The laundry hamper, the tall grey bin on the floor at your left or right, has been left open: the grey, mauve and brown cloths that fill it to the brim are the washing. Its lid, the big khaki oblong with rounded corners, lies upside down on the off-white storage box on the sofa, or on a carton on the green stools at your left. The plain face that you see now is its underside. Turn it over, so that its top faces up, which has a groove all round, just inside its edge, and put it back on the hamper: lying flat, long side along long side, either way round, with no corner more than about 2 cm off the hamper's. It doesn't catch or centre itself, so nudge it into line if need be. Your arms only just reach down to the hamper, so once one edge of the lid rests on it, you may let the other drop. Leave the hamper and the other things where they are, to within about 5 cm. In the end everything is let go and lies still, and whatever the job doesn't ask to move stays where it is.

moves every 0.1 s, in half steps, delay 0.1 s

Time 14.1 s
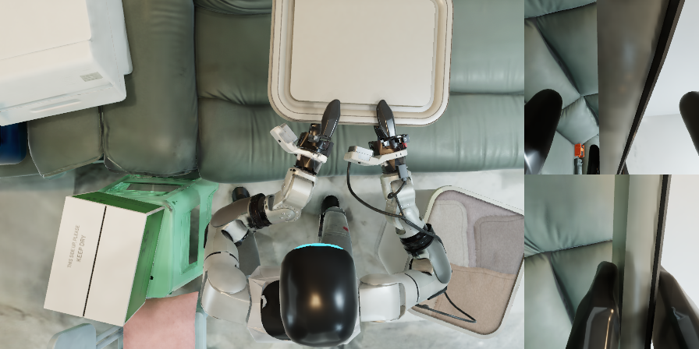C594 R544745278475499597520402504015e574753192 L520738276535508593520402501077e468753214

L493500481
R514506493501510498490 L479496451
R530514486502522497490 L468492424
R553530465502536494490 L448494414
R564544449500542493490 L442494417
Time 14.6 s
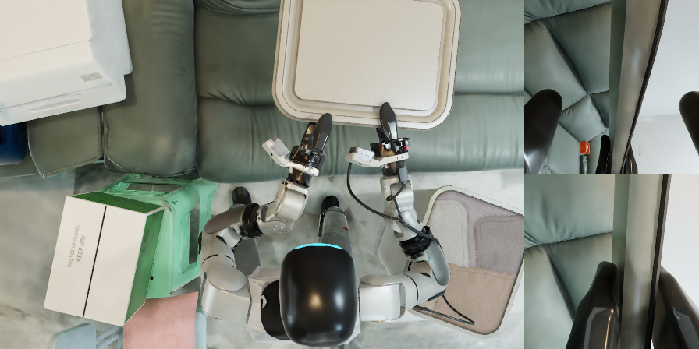C594 R547746276483498598520402501015e573754189 L515740268534511593522402503077e463755209

R571560420498546492490 L438502441
R575564403499550490490 L444506461
R573566387499550490490 L466502483
R568566384498548492490 L489500491
R561566380495544492490 L502496497
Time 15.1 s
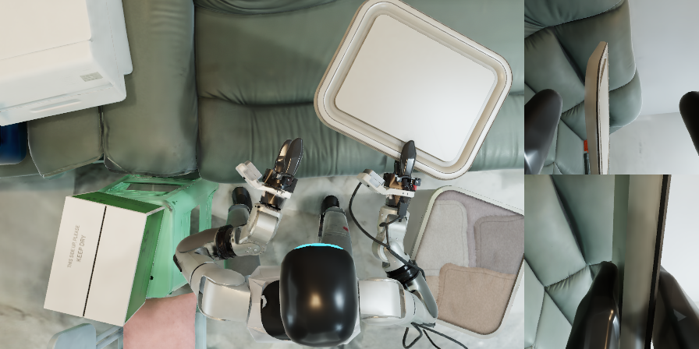C594 R564761256520502598515401499015e568756170 L503742259534509594522403501077e450754199

R558570378494544494490
R555574374491546496490
R556576372489548498490
R554578368486552500490
R553580365483556504490
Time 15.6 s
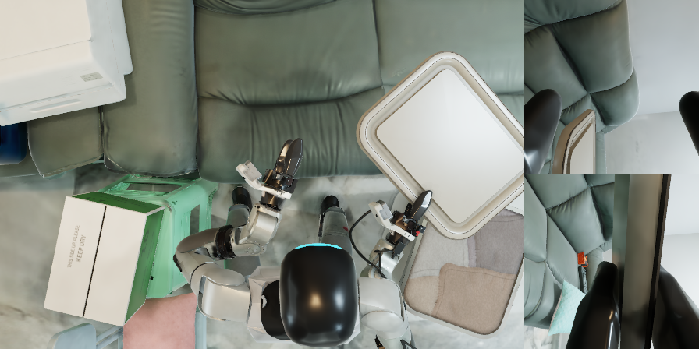C594 R578775229555504584512401497015e556752153 L503741258535508593521402501077e450754199

R552582360482562510490
R551580354482568512490
R547578354482574517490
R545574353481578519490
R539570366484574521490
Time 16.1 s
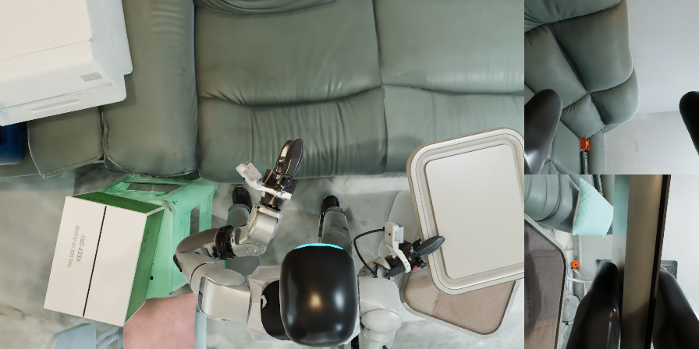C594 R590790201588516544519402496015e542753151 L503741258535508593521402501077e450754199

R534568370485572519490
R523570394486558517490
R517572411487546513490
R506550442489524510490
R500526460490510505490
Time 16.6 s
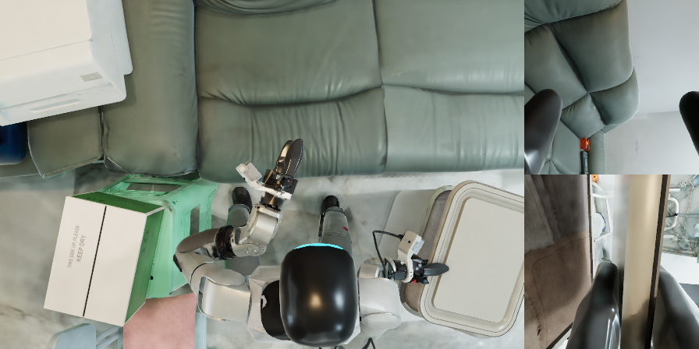C594 R597804182596528501528405488015e537758157 L503741258535509593521402501077e450754199

R495508475491500503490
R493504481492498502490
R492504483492498502490
R494504484492498502490
R493504488493498503490
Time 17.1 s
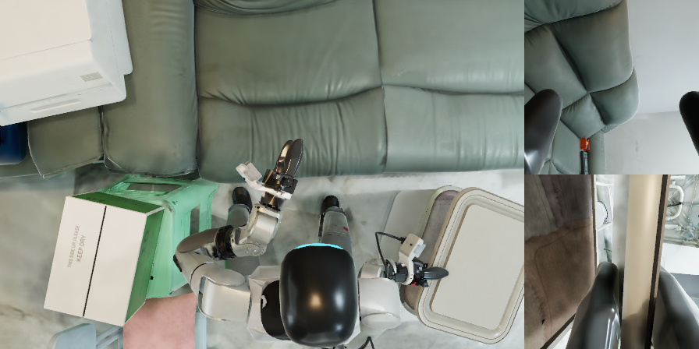C594 R597806179596529497528405489015e537759158 L503741258535509593521402501077e450754199

R494504494
R498502496
hold
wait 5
R504516498
R505536496
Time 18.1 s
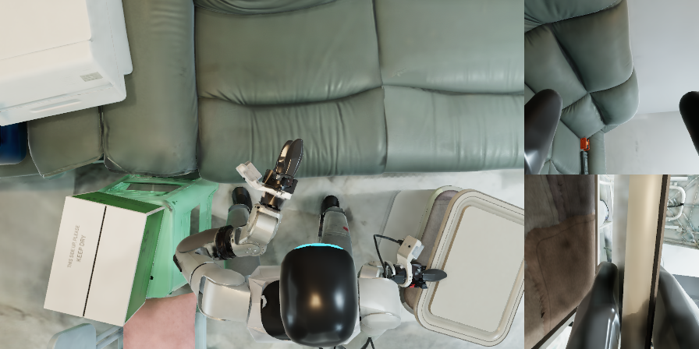C594 R596807178595530497530405491015e537759157 L503741258535509593521402501077e450754199

R506546494
R507544490
R505536489
R504532491
R501520491
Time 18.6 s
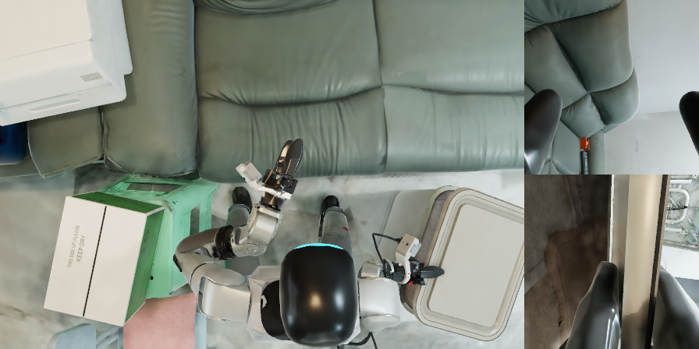C594 R597815178595530498530405492015e539762162 L503741258535509593521402501077e450754199

R502510494
R499506494
R499504497
R499504497
R499504497
R498504499
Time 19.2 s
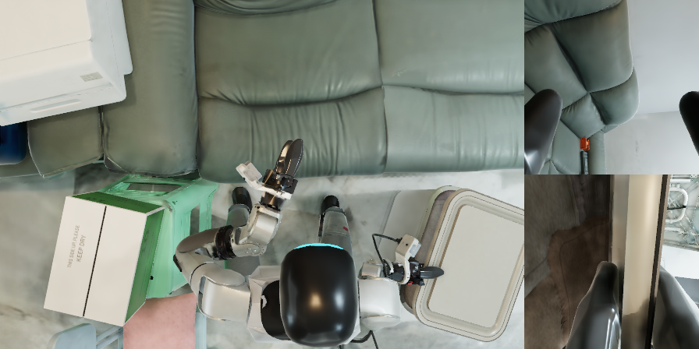C594 R598816177596529498529404492015e540762163 L503741258535509593521402501077e450754199

R498504499
R498504499
R498504499
R497504501
hold
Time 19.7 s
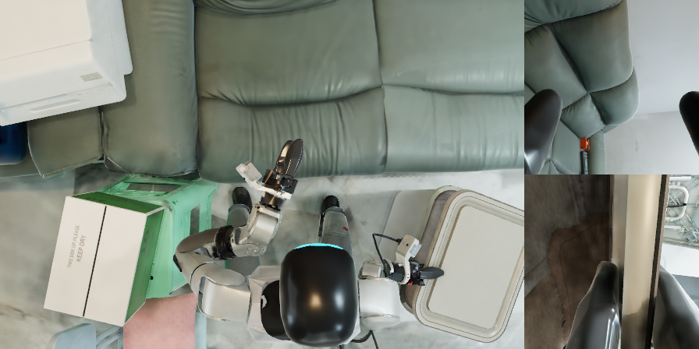C594 R598816177596529497528405492015e540763163 L503741258535509593521402501077e450754199

hold
R499502502499498502540
R499502502496498502540
R497504505490496505540
R497504508481492507535
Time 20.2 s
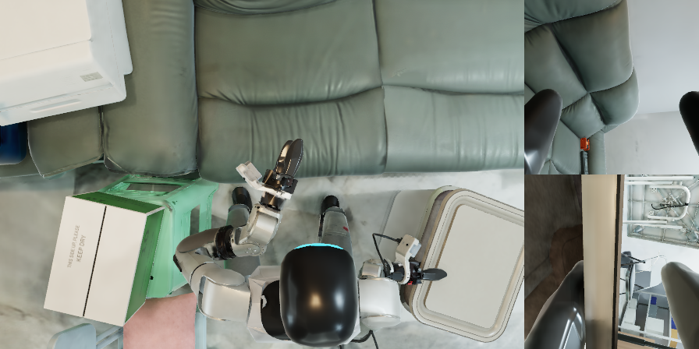C594 R597817177595530497530405492049e540763163 L503741258535509593521402501077e450754199

R491508511486492510521
R482512512492494512509
R476514511498496518500
R472516510498496522500
R474516511498494529500
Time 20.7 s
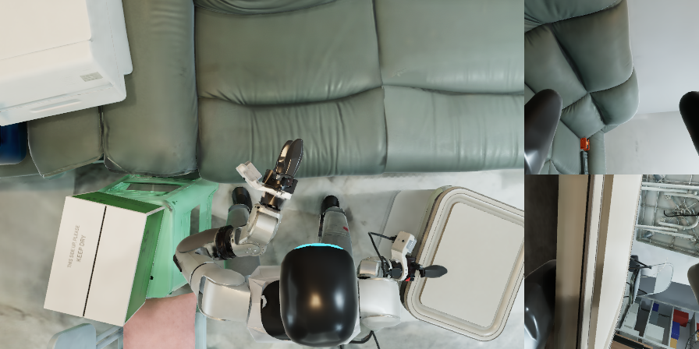C594 R594819179592539499539408499077e540762163 L503741258535509593521402501077e450754199

R472516513499492535500
R476514515498492539500
R479514515499494542500
R488514511499496542500
R493514507498496544500
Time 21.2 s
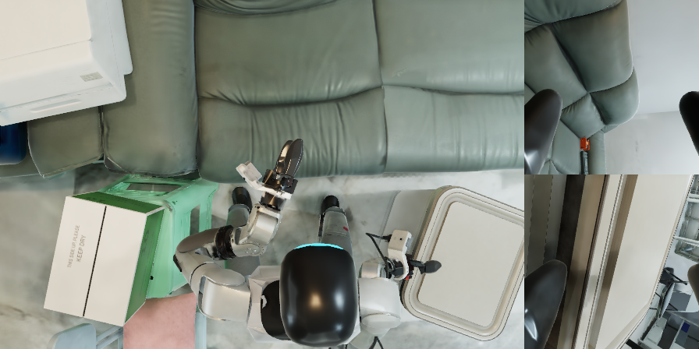C594 R590822182578563502562422502077e542759158 L503741258535509593521402501077e450754199

R498514503500498545500
R500516500498500547500
R501516498498502547500
R505514496497504546500
R502508494497504531500
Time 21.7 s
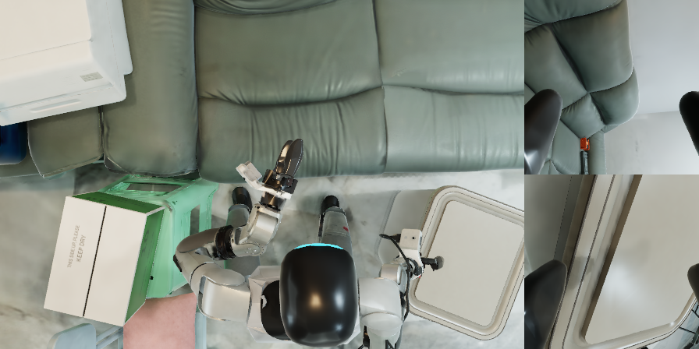C594 R590825183554584503584446505077e552756156 L503741258535509593521402501077e450754199

R500504493497504515500
R498502492
R502498494
R502498494
R502498494
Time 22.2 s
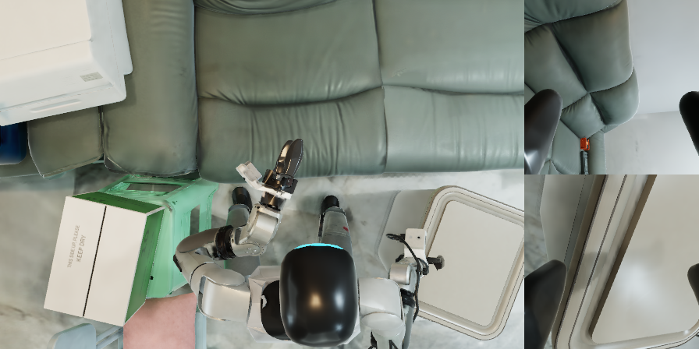C594 R590826183545589502589455504077e555755156 L503741258535509593521402501077e450754199

R502498497
hold
hold
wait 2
R489474502502500494500
R477448506501500487500
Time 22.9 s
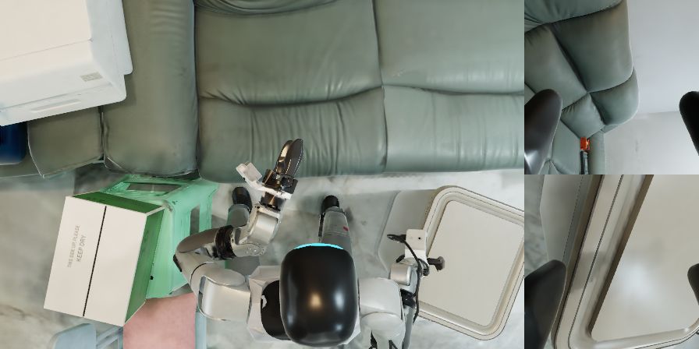C594 R590826182545589501589455503077e555755155 L503741258535509593521402501077e450754199

R480426509502498482500
R489420510501498479500
R498416506501498479500
R500416504501498479500
R502444504503498485500
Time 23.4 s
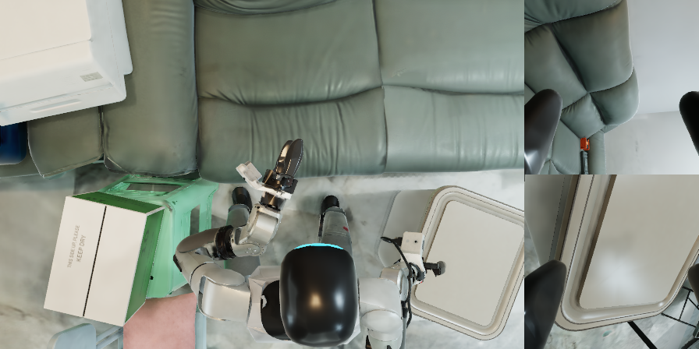C594 R587810183556583502583444503077e552751151 L503741258535509593521402501077e450754199

R500474504501498491500
R501494503
hold
R500498504
R500498504
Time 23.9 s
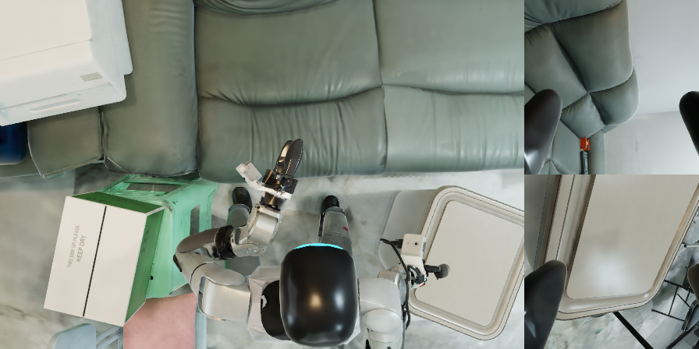C594 R588806182559580502580441504077e551750149 L503741258535509593521402501077e450754199

hold
hold
hold
hold
hold
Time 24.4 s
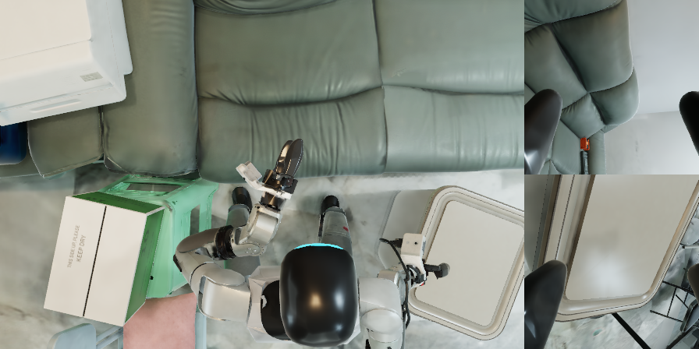C594 R588805183560580503580440504077e551750149 L503741258535509593521402501077e450754199

hold
hold
hold
hold
hold
